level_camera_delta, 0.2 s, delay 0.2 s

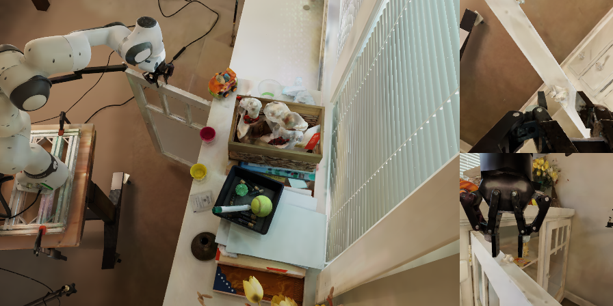R -298 1235 979, -2 100 -1, 88 2 48, 38. Camera 1150, 0 89 45, 100 -1 0

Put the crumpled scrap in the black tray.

R500515501502500498501
